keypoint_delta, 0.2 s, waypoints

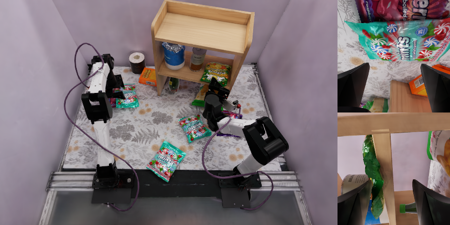R 216 747 606, 41 6 91, -5 100 -5, 64. L -287 869 659, 0 100 -1, -19 1 98, 84. Camera 951, -1 86 51, 100 2 0

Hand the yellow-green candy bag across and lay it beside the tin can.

R509510527496499504500508498 L500500500499500505501500496
